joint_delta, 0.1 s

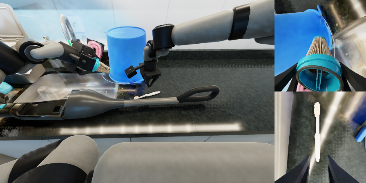R joints -93 26 -84 -101 20 42 -65, 455 5 87, 0 0 -100, 94 35 0, 27. L joints 41 86 82 -131 26 -19 -66, 453 240 193, 53 -48 -70, -57 41 -71, 59. Torso joints 604. Base. Camera 63 58 431, 70 0 -71, 0 -100 0

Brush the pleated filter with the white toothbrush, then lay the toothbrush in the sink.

R503498499502499501502501 L491495501500500500499459 B500500500
